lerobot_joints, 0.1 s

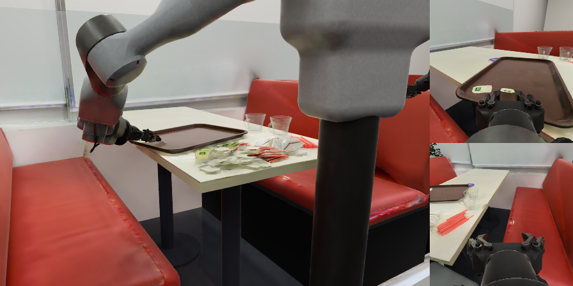R joints 84 -75 -86 116 4 -28 -78, 300 -453 137, 76 30 -57, 38 -93 2, 89. L joints 47 -31 4 -65 -48 -15 44, 536 351 31, 66 -67 -34, -72 -70 0, 39. Camera -617 567 288, 91 -35 -23, -36 -93 -1
{"right_j1.pos": 84.1, "right_j2.pos": -74.7, "right_j3.pos": -85.8, "right_j4.pos": 116.3, "right_j5.pos": 3.8, "right_j6.pos": -28.2, "right_j7.pos": -78.4, "right_grip.pos": 100, "left_j1.pos": 46.8, "left_j2.pos": -30.6, "left_j3.pos": 3.9, "left_j4.pos": -65.3, "left_j5.pos": -48.3, "left_j6.pos": -15.2, "left_j7.pos": 44.5, "left_grip.pos": 43}

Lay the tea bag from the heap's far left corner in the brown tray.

{"right_j1.pos": 84.1, "right_j2.pos": -74.7, "right_j3.pos": -85.8, "right_j4.pos": 116.3, "right_j5.pos": 3.8, "right_j6.pos": -28.2, "right_j7.pos": -78.4, "right_grip.pos": 100, "left_j1.pos": 47.0, "left_j2.pos": -30.6, "left_j3.pos": 4.0, "left_j4.pos": -65.2, "left_j5.pos": -48.2, "left_j6.pos": -15.3, "left_j7.pos": 44.7, "left_grip.pos": 35}
